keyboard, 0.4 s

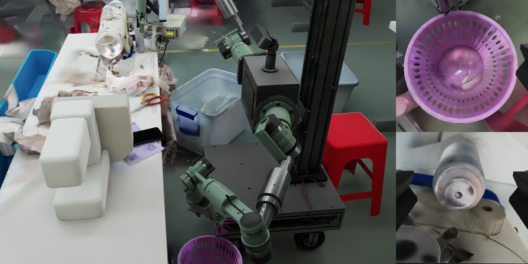R -300 767 2066, -10 99 -3, 29 0 -96, 64. L 46 1176 1123, 24 90 37, 84 0 -54, 75. Camera 892, 0 56 83, 100 0 0

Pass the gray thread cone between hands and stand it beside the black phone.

R> a3 f20 w1 x4
